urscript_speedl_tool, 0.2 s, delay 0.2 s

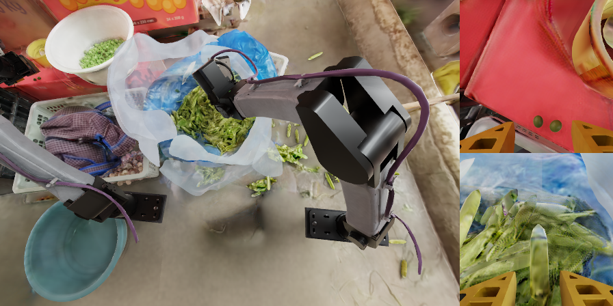R -46 520 387, -8 67 74, 99 -3 14, 28. L -718 474 435, -33 83 45, 82 2 57, 37. Camera 737, -5 96 29, 100 5 0

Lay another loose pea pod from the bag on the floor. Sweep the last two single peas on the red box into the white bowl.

speedl(in_tool([0.000, 0.000, 0.000, 0.00, 0.00, 0.00]), a=5) # right
rq_move(177) # right
speedl(in_tool([-0.015, 0.001, 0.025, -0.19, 0.02, 0.29]), a=5) # left
rq_move(153) # left
